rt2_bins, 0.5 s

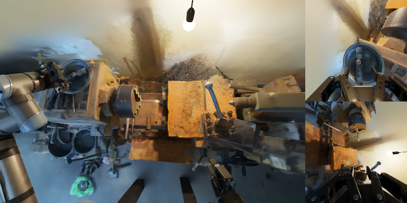R 383 -311 398, 77 18 -61, 64 -11 76, 43. L 827 324 432, 49 -1 -87, -83 -29 -47, 70. Camera 506 -167 1050, 24 11 -97, -7 -99 -13

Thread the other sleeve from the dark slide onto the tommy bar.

0 128 128 128 128 128 128 129 128 128 128 128 128 128 51
